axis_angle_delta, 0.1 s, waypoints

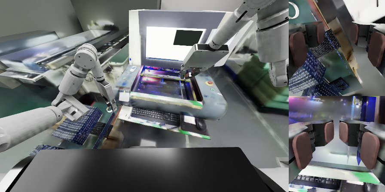R 591 -326 552, 47 -5 -88, -12 -99 -1, 23. L 459 268 329, -4 3 -100, -69 -72 1, 62. Base. Camera 59 -2 919, 67 -2 -74, -1 -100 1

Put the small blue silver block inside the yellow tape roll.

right position: 0.0 0.0 0.0; rotation: -0.22 -0.52 0.82 0.1; gripper: 2.2
left position: 0.0 0.0 0.0; rotation: -0.19 0.49 -0.85 0.1; gripper: 6.1
base: -1.0 -0.9 -2.2
